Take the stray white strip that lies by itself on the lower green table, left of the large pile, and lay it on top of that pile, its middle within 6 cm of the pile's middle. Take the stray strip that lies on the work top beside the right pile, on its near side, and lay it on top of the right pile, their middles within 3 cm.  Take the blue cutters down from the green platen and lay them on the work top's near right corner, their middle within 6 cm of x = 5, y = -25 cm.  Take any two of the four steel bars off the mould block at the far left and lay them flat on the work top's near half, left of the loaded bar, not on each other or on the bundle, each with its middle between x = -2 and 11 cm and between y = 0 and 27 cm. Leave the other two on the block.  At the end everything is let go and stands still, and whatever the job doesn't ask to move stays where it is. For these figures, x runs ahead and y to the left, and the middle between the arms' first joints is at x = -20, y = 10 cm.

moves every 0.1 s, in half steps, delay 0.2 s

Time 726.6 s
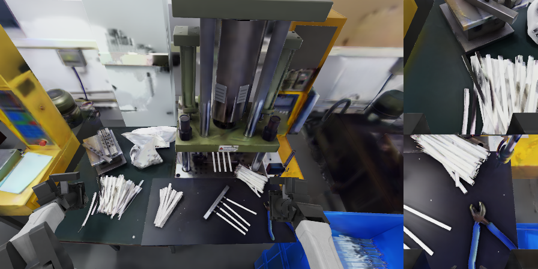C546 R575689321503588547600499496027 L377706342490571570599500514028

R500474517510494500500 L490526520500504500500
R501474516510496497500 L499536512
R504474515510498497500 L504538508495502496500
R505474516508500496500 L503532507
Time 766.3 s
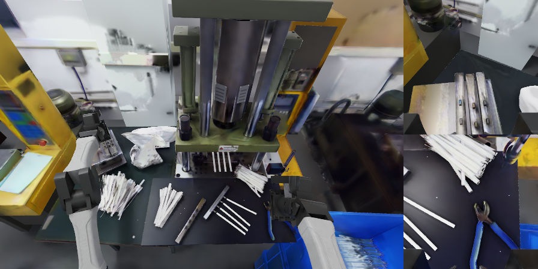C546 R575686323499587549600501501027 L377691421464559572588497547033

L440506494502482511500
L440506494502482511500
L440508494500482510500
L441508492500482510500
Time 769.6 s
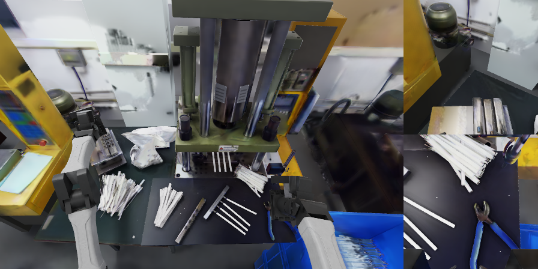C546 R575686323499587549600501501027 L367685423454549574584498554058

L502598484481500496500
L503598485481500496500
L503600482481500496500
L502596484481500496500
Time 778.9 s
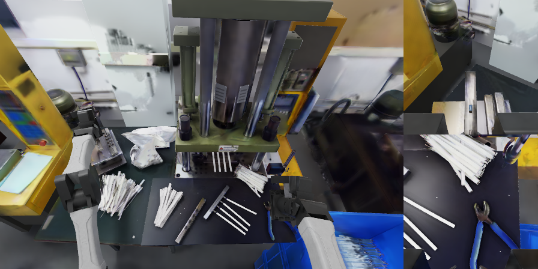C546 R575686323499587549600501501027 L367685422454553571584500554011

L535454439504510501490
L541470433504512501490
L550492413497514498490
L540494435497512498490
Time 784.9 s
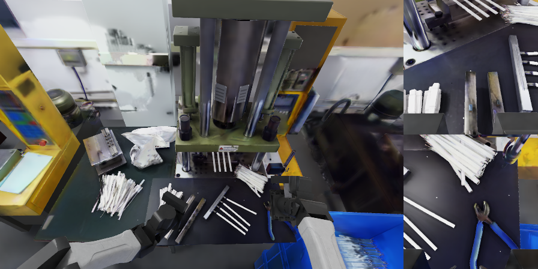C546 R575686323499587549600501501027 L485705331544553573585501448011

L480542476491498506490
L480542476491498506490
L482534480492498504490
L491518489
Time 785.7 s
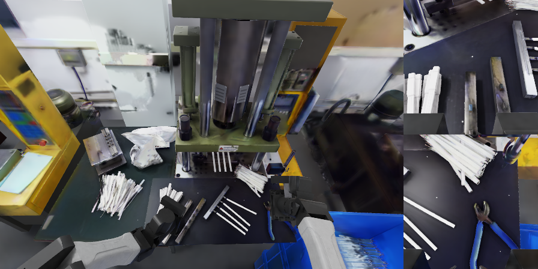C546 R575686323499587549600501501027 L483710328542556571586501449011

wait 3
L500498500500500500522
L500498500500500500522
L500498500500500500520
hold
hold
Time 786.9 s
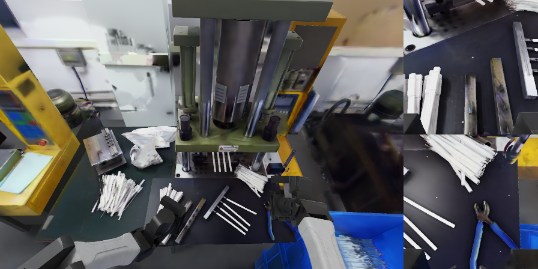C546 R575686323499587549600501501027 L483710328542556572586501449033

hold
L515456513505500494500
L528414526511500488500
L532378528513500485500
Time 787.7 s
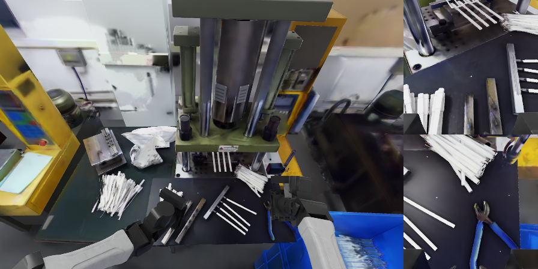C546 R575686323499587549600501501027 L485693330544552573586499449033

L495488494496500505500
L497480498499500502500
L502474504
L505478506
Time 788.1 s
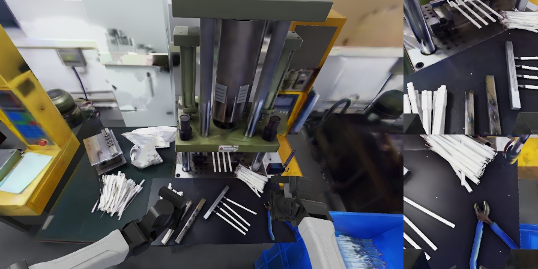C546 R575686323499587549600501501027 L483693327542557571586501449033

L507482507
L507484507
L506484509
L506484509
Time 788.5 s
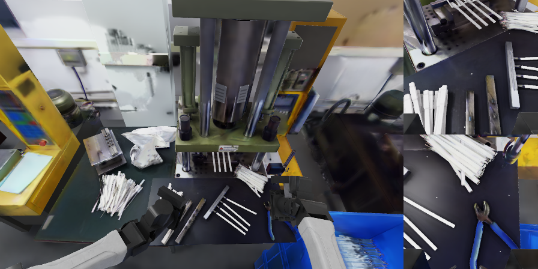C546 R575686323499587549600501501027 L483692327542557571586501449033

L505488506
L502494504
hold
hold
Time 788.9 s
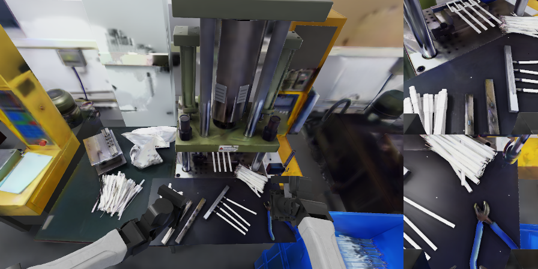C546 R575686323499587549600501501027 L483690327542556571586501449033

hold
hold
hold
hold
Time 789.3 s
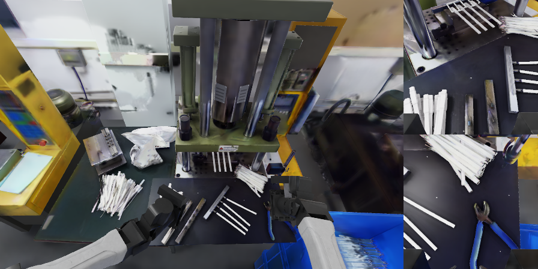C546 R575686323499587549600501501027 L484690328542556571586500449033

hold
hold
hold
hold
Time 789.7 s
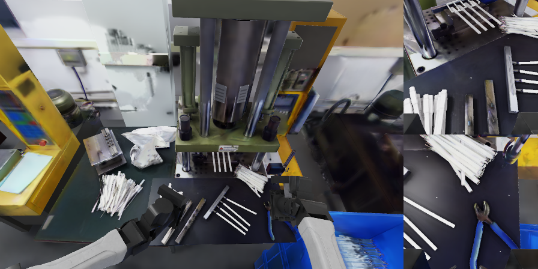C546 R575686323499587549600501501027 L484690328542556571586500449033

hold
hold
hold
hold
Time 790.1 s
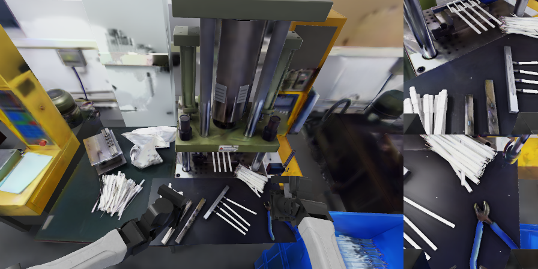C546 R575686323499587549600501501027 L484690328542556572586501449033

done
